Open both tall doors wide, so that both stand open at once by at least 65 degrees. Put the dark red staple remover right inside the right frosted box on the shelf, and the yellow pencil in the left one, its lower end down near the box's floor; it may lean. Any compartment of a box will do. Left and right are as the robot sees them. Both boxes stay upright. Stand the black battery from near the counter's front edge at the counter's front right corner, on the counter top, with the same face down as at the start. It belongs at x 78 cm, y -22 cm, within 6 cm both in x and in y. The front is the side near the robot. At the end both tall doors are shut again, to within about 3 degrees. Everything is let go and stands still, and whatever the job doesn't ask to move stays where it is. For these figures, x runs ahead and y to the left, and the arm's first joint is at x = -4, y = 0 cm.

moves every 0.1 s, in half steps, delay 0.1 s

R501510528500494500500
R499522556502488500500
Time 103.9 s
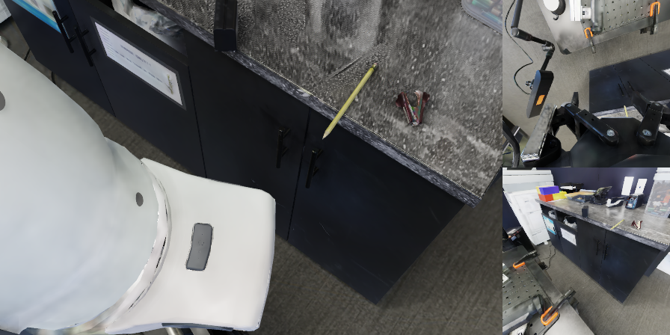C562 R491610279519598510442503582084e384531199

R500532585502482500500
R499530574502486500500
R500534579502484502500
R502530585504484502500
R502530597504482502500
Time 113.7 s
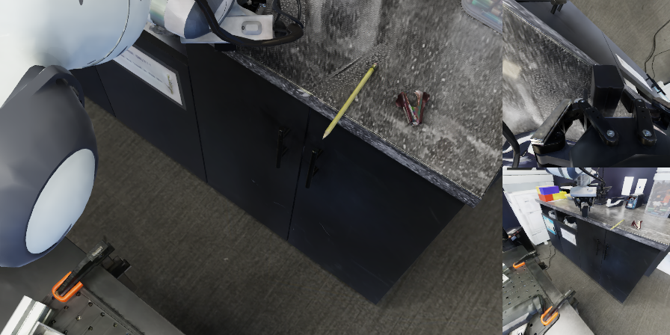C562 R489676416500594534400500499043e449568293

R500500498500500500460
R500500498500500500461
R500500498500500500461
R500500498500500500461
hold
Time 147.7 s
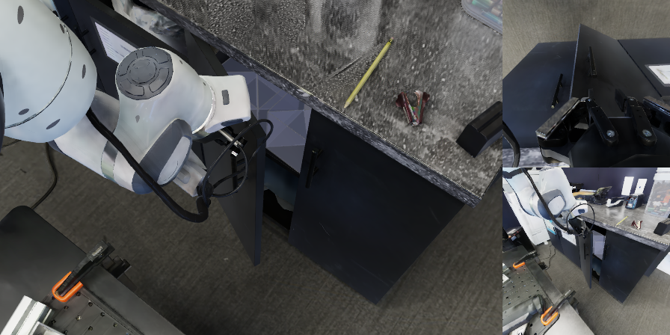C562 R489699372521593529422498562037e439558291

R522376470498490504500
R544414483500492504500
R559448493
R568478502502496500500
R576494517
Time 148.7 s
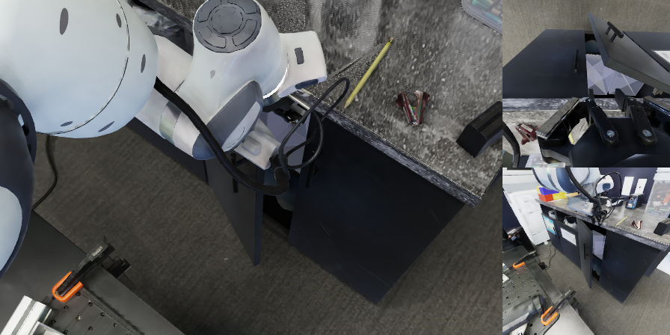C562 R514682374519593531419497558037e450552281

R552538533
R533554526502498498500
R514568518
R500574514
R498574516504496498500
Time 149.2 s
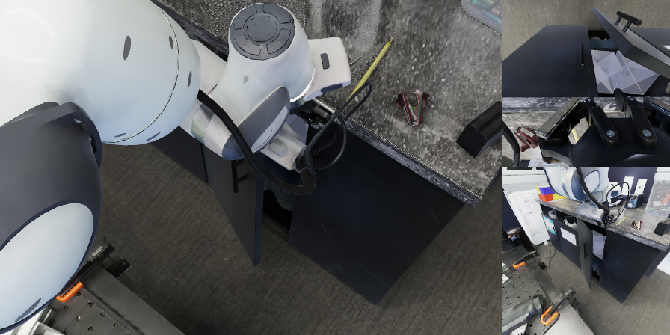C562 R520690376519593531419497558037e456560284

R500570516504496497500
R494560513502496496500
R486550512502496498500
R472530515500496500500
R460514515498496502500
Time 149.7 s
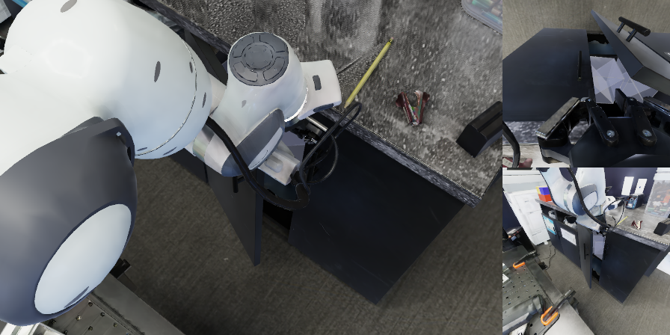C562 R518701376517594531418497557037e457566287

R452502514496496502500
R446498510494496503500
R437498502491498505500
R434494496491498505500
R421492488489498507500
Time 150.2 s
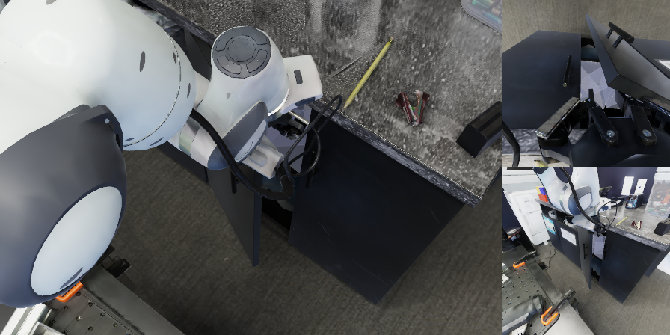C562 R509702380514595529415496553037e455566289

R407490483489496507500
R394490477487496506500
R386490474487494506500
R382490476487494506500
R384490480487494506500
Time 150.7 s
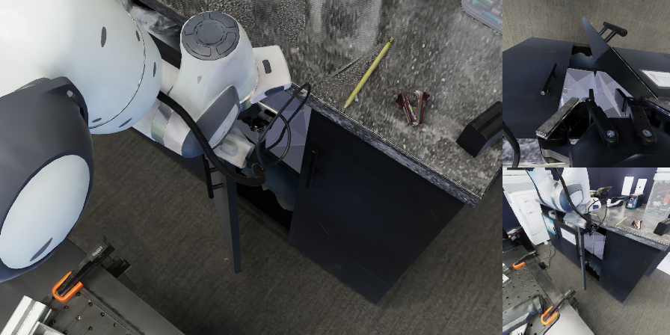C562 R493703382508596525413495549037e449564291

R385490486487492508500
R388490492487492508500
R391492503487492508500
R394492513489492509500
R396494526489492509500
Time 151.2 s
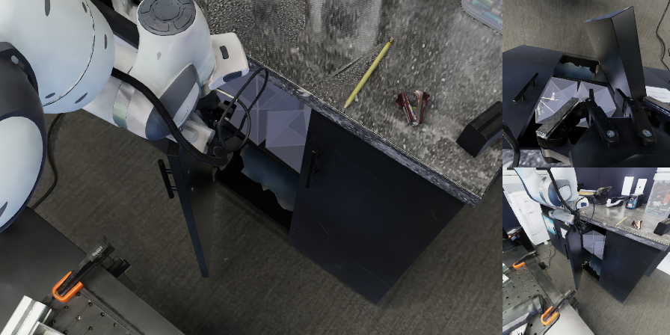C562 R475702384502598519410493543036e443561292

R401494538489490509500
R416492548491492509500
R427496556493492507500
R465502540496498503500
R499510522
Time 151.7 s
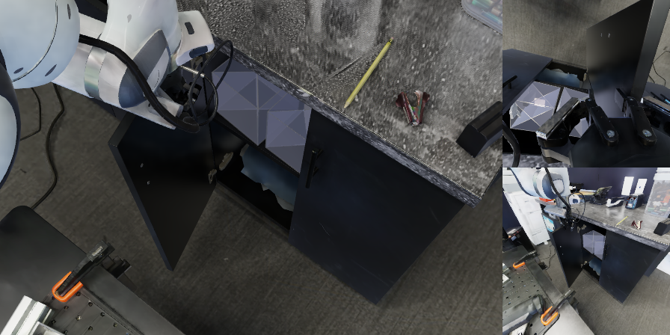C562 R461700390496599513407491537036e439561294

R539514497500508496500
R567516476503512494500
R583514464505514493500
R590510459507514491500
R586510452507514489500
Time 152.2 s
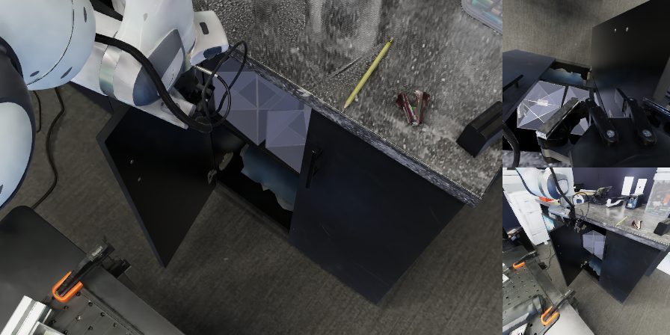C562 R472701388498599514410492542036e442563294

R581508449507512489500
R557504459505510491500
R557502459505508491500
R562500457507510489500
R572500454507510489500
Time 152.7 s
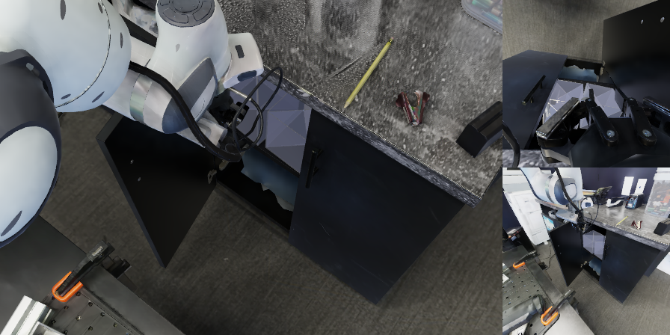C562 R486703381504598517413495548036e446563292

R560500457507508491500
R564504457507510491500
R567506460507510489500
R576510459507512489500
R560512467507510491500
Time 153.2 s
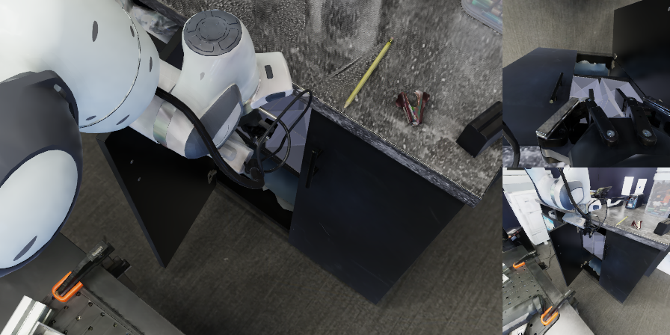C562 R500703375510597520416498555036e451563290

R564520472509512491500
R570528474509512489500
R580534475512514487500
R567532482509512489500
R567540494509512491500
